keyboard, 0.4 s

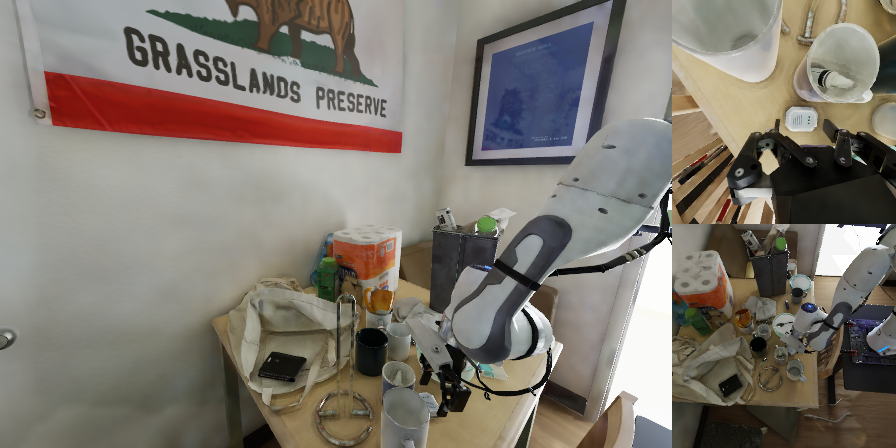R 239 527 502, -23 97 3, -17 -7 98, 76. Camera 563, 0 20 98, 100 -2 0

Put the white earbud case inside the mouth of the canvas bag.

> a3 f11 x1
